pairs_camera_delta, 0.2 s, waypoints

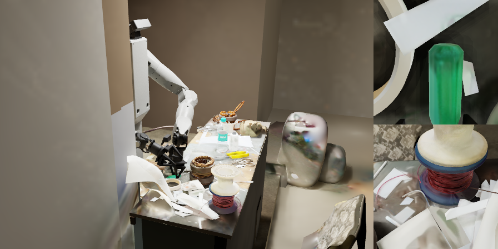R -49 181 1673, 87 46 -18, -36 34 -87, 89. L -61 280 1868, -11 96 25, -48 -27 83, 37. Camera 928, 0 -94 -34

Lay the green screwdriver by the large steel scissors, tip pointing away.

L: position x=-2 y=+4 z=+2 rotation rx=+0.0 ry=+0.1 rz=+0.1 grip=-37
